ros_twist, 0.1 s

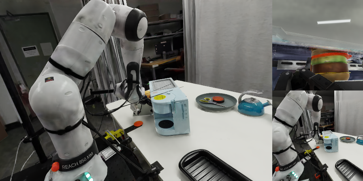R 539 316 52, 80 -9 -59, 10 99 0, 88. Camera 51 -439 492, 39 86 -32, 87 -46 -18

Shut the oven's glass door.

twist: {linear: {x: -0.039, y: 0.003, z: 0.019}, angular: {x: 0.00, y: 0.00, z: 0.00}}
gripper: {position: 0.088}
